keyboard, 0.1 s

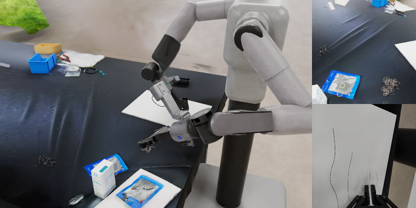R 136 734 1134, 63 75 -21, 71 -67 -24, 3. L -25 599 783, -59 59 56, 67 -3 74, 70. Camera 758, 0 51 86, 100 1 0

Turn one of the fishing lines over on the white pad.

R> r1 z9
